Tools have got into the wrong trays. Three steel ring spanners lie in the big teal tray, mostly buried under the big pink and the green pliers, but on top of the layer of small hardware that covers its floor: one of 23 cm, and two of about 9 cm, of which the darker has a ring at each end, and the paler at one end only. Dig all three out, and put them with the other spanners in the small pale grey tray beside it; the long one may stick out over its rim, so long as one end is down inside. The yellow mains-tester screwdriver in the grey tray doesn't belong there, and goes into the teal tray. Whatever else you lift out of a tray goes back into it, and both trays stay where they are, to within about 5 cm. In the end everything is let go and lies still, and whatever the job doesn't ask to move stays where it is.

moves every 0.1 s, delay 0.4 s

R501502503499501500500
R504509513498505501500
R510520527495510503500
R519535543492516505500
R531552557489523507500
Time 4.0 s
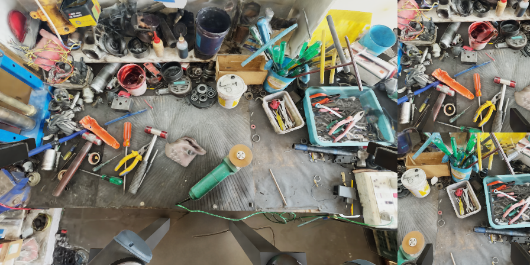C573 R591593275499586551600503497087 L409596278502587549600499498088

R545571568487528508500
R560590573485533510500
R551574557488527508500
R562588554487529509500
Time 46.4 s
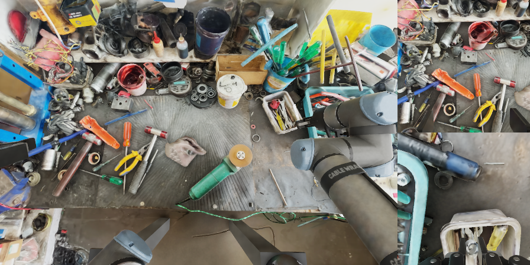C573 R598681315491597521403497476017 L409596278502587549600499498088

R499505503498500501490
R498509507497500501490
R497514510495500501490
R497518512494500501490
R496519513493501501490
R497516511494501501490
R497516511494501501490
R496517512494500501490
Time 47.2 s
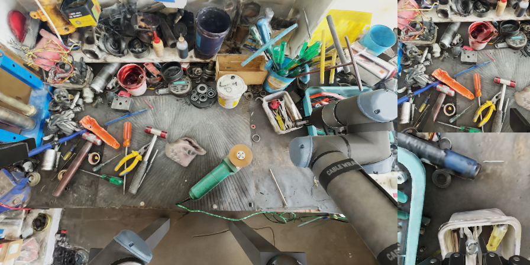C573 R597682316491598519403496475017 L409596278502587549600499498088

R496518513494500501490
R495519513493500501490
R495520514493500501490
R496516511494500501490
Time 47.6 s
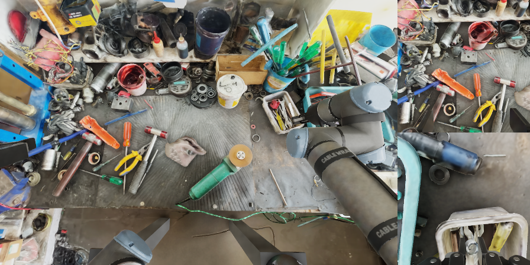C573 R596686319490598515403494476017 L409596278502587549600499498088

R497514508496500500490
R498511504
R499509502499500500514
R500507501499500500508
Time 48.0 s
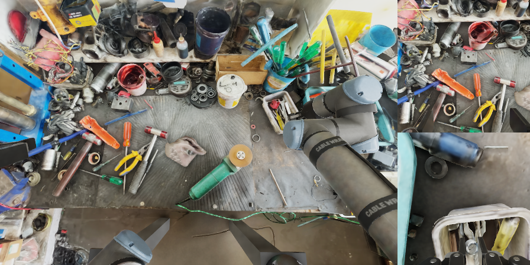C573 R595691322489599510403492477017 L409596278502587549600499498088

R500505501500500500508
R500503501500500500508
R499496500500500500507
R498490499
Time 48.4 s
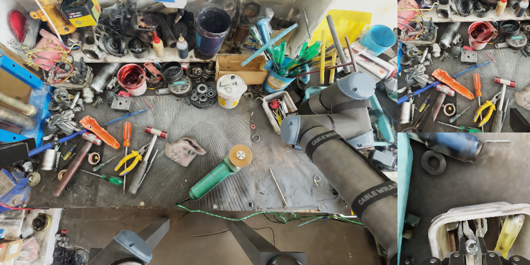C573 R595693324489599507403491477017 L409596278502587549600499498088

R498487498
R494484499499502499500
R490483500499505499500
R486483500499507498500
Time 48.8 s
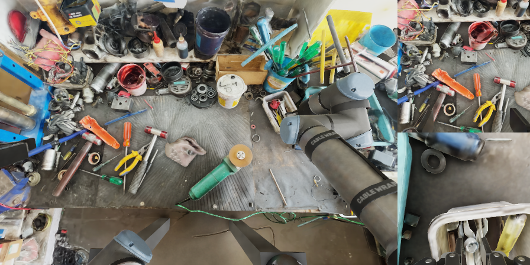C573 R595694324489599507403491477025 L409596278502587549600499498088

R483484500500508497500
R486487500500507498500
R485487500500507498500
R485488499499507498500
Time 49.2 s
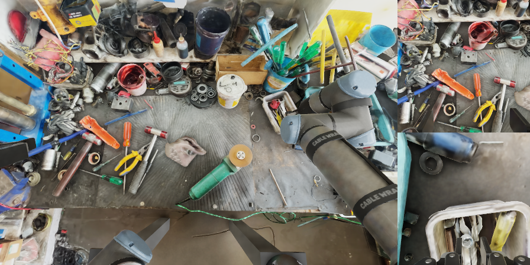C573 R593690323490599507403492478025 L409596278502587549600499498088

R483487500499508497500
R482486500499509497500
R486488501500507497500
R490491501500505498500
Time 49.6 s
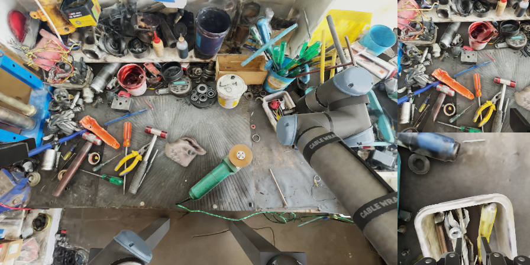C573 R590687324492599507401493484025 L409596278502587549600499498088

R494495500
R497497500
R499498500
hold
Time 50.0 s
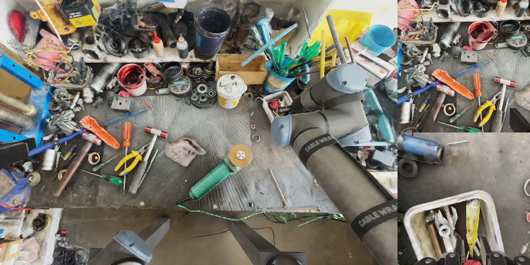C573 R586684323495600507401496491025 L409596278502587549600499498088

hold
hold
hold
R500506501
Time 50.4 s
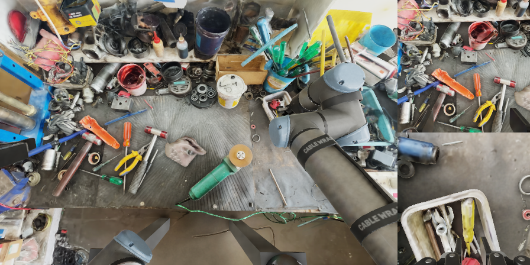C573 R585683323496600507400496493025 L409596278502587549600499498088

R500512501499500500500
R500518501498500500500
R500524501
R500526500497500500500
R500526501497501500500
R500527500497501500500
R501521500
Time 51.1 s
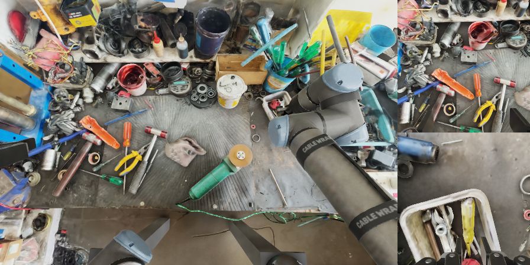C573 R585685324496600507400496493025 L409596278502587549600499498088

R501518500
R501515500
R501512500
R501511499
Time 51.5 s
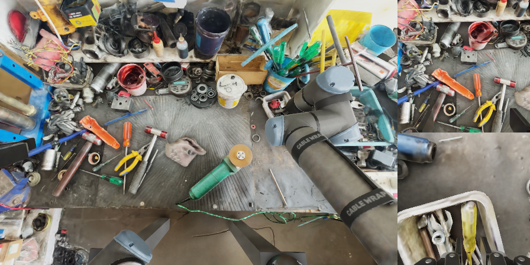C573 R585691324496600504400497493025 L409596278502587549600499498088

R501508499499500500475
R501506499499500500475
R501504499499500500475
R501503499
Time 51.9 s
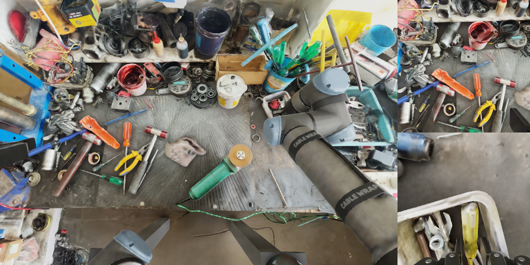C573 R585694324496600504400496494025 L409596278502587549600499498088

R500503499500500500483
R500502499500500500486
R500502499500500500486
R500502499500500500486
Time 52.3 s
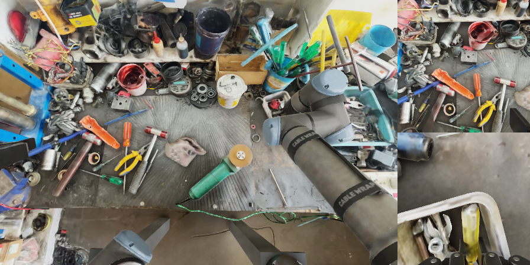C573 R585695324496600503400497494015 L409596278502587549600499498088

R500502499
R500502499
R500502498
R500502498
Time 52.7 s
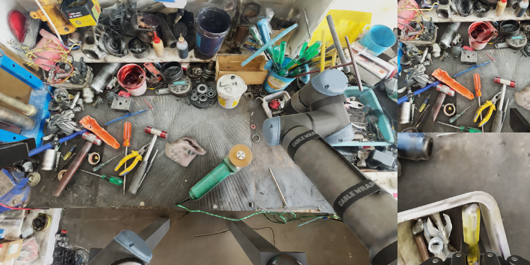C573 R585695324496600503400496494014 L409596278502587549600499498088

R500496498
R501490498
R501484498
R500478499
R500474501
R500477501
R501479497502500500490
R502480493505500500490
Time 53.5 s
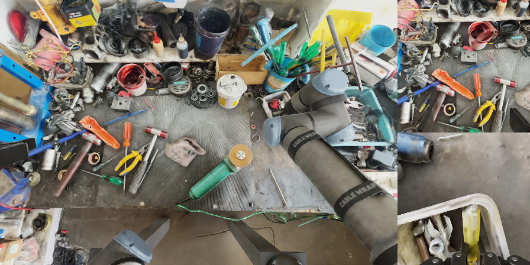C573 R585694324496600503400497494014 L409596278502587549600499498088

R503481489507500500490
R505481485508500499490
R505481484509500499490
R505481484509500499490
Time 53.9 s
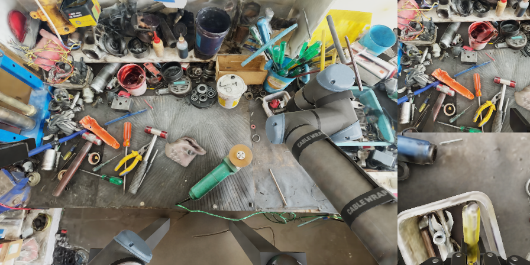C573 R585689324496600503400497494014 L409596278502587549600499498088

R504484486508500499490
R502488490506500500490
R501492494504500500490
R500495497
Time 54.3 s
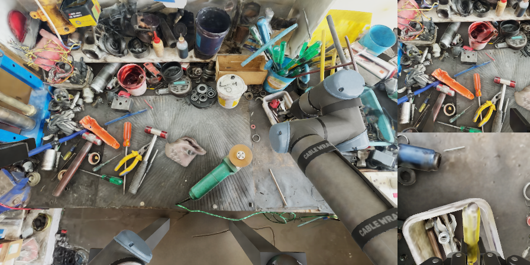C573 R586684320497600509400497494014 L409596278502587549600499498088

R500497499
R499498499
hold
hold
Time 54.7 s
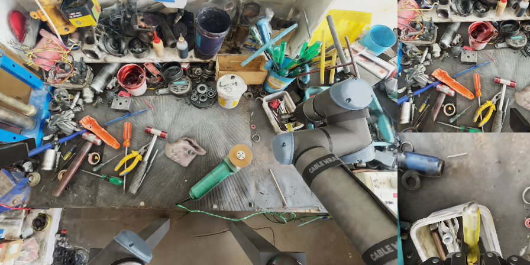C573 R587682318497599514400498494014 L409596278502587549600499498088

hold
hold
hold
hold
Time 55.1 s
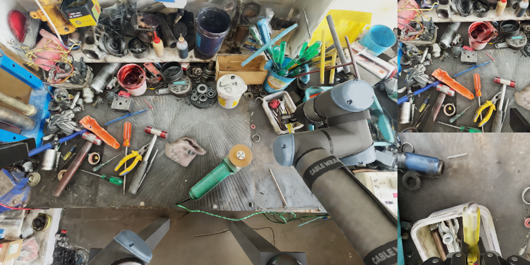C573 R587681317497599515400498494014 L409596278502587549600499498088

hold
R502500501
R506500501499498500490
R512501501499495499490
R519501501499491499490
R527502500500488499490
R535502500500484499490
R542502500500481499490
R549501499500479499490
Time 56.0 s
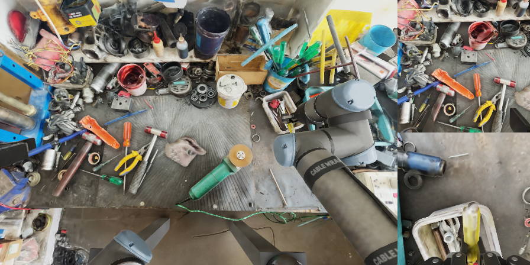C573 R588681317497599515400498492014 L409596278502587549600499498088

R555502498500476499490
R560502496501474499490
R564502494501472499490
R567502491502471498490
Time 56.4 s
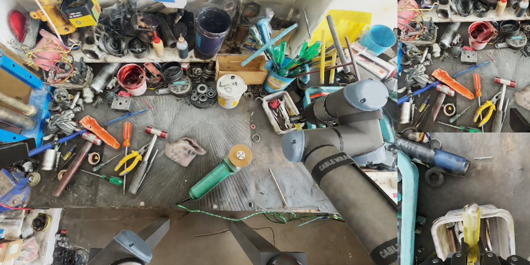C573 R595681318496599515402499480014 L409596278502587549600499498088

R569502489502470498490
R570502487503470498490
R570502485503470498490
R570502483504470498490
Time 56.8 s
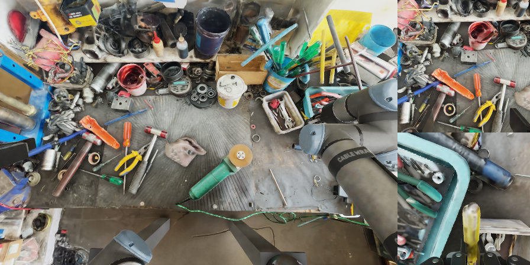C573 R609681317494599514409500459014 L409596278502587549600499498088

R568502481504471498490
R566501480504472498490
R562501479504473498490
R558501479504475498490
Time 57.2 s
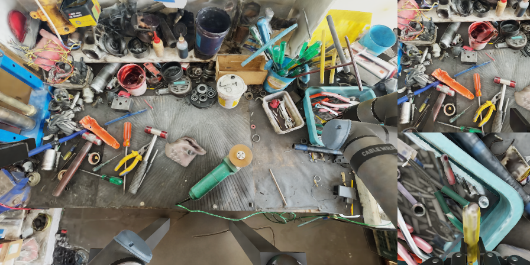C573 R626681314492599515422503438014 L409596278502587549600499498088

R553501479504477498490
R546502481504480498490
R539502483504483499490
R531502486503486499490
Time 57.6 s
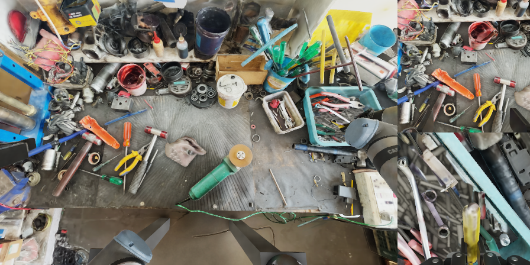C573 R641682310491598516438507421014 L409596278502587549600499498088

R523501489502490499490
R515501493501494500490
R509501496500497500490
R505501498
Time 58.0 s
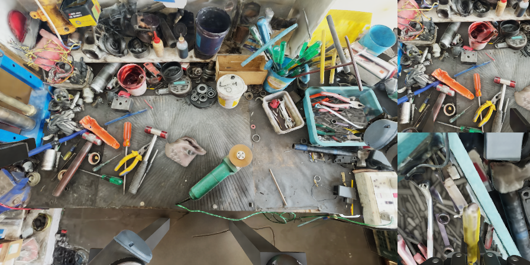C573 R653682305489598518453511412014 L409596278502587549600499498088

R503501499
R502501499
hold
hold
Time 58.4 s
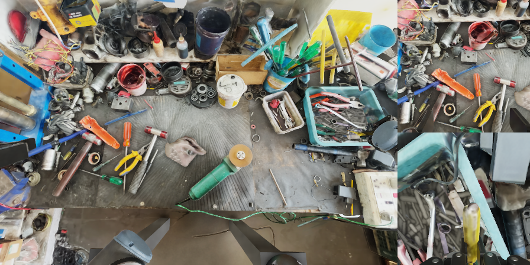C573 R657682303489598518459512410014 L409596278502587549600499498088

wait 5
R501505503499500500490
R503510505498500500490
R504515507496500500490
R505519509495500500490
R505520510494499500490
R504516508496499500490
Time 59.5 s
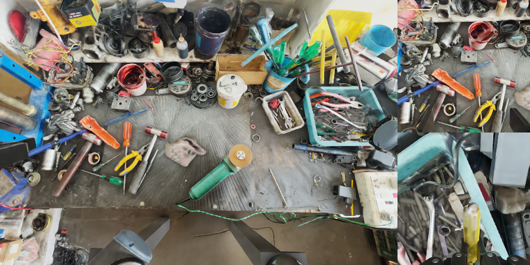C573 R658682303488598518459512409014 L409596278502587549600499498088

R504516508495499501490
R505517508495500501490
R505519509495500501490
R505520510494500501490
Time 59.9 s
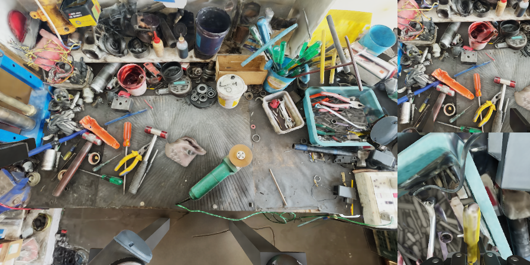C573 R659686305488598514459508409014 L409596278502587549600499498088

R506521510494500500490
R504516508495500500490
R503513506497500500490
R501510503
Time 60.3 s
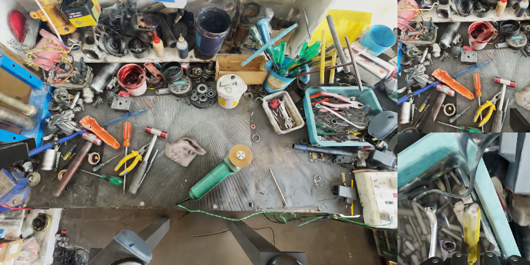C573 R660690307487599510460504409014 L409596278502587549600499498088

R500508502499500500514
R500506501500500500509
R500504501500500500509
R500503501500500500509
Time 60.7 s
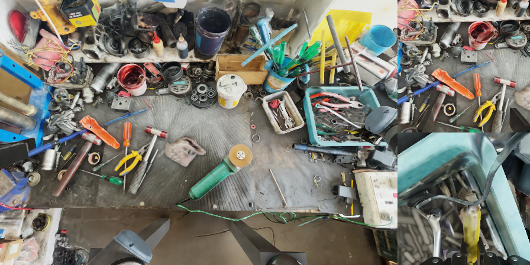C573 R661695309487599506459500409014 L409596278502587549600499498088

R499496501500500500509
R498489501
R498485501
R493484505500499500507
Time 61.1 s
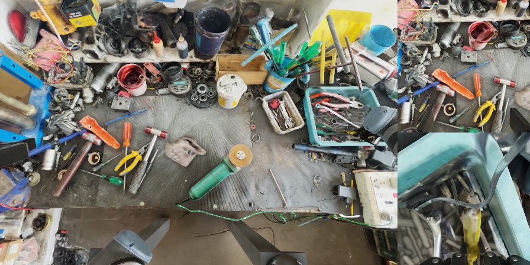C573 R661696309487599506459500409014 L409596278502587549600499498088

R489486509500498500507
R484489512500498500507
R482491514500497500507
R480492515
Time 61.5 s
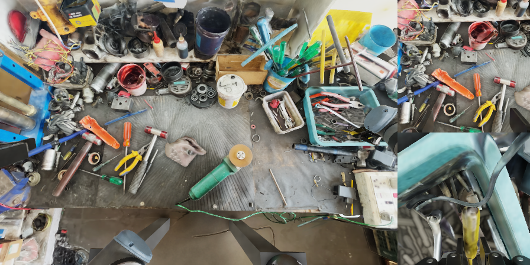C573 R661695309487599506459500409022 L409596278502587549600499498088

R480493515500497499500
R480494515
R482494514501497499500
R484495513
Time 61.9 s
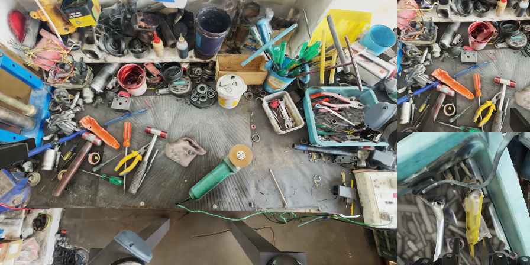C573 R659693311486599505461499408030 L409596278502587549600499498088

R485495512
R486495511501498500500
R487495511
R488495510
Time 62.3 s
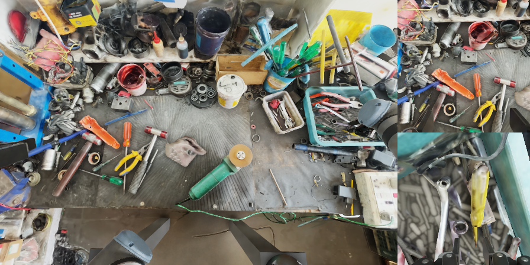C573 R654691314487599505463499407029 L409596278502587549600499498088

R489495509500498500500
R489495508
R490496507
R491496507
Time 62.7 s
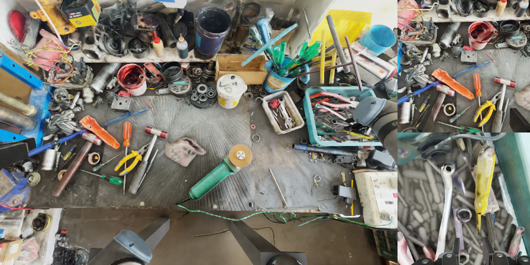C573 R650691317487599505464500407029 L409596278502587549600499498088

R492497506
R493497506
R494497505500499500500
R495497505
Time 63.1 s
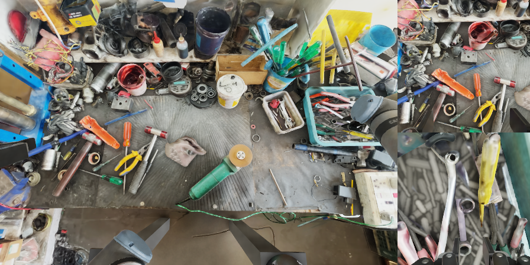C573 R648690319486599505465500406029 L409596278502587549600499498088

R495497504
R495498504
R495498503
R495499503
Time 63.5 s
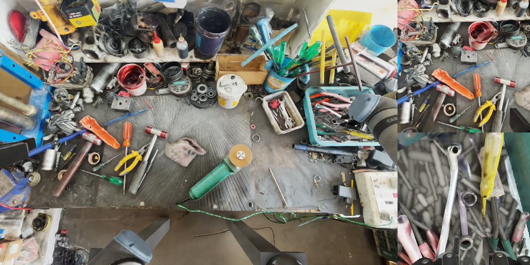C573 R646690320486599505466500406029 L409596278502587549600499498088

R496499503
R496499503500499500500
R496498503
R496498503
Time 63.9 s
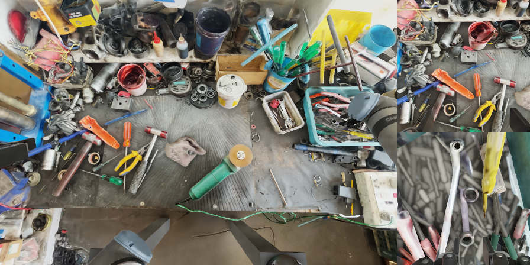C573 R645689321486599504466500406029 L409596278502587549600499498088

R495499503
R495499503
R495499503
R496499503
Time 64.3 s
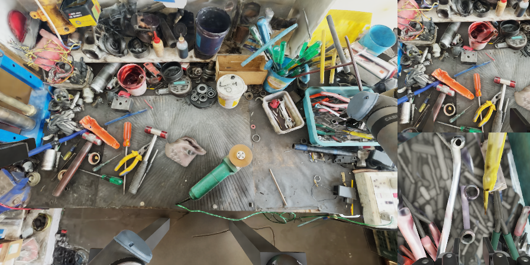C573 R645689321486599504467500406029 L409596278502587549600499498088

R497499502
R498499502
hold
hold
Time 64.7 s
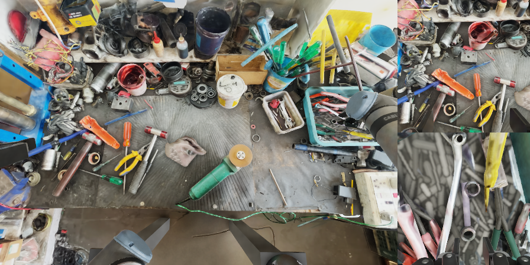C573 R644689322486599504467500406029 L409596278502587549600499498088

R499506501
R498512501500500499500
R498518501
R498522501500500498500
R498524501500501497500
R499521500
R499518500
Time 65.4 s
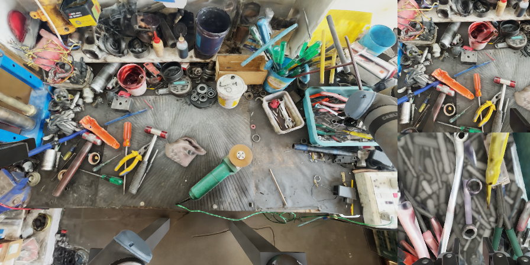C573 R643689323486599504467500406029 L409596278502587549600499498088

R500514499
R500511499
R500508499
R500506499500500500470
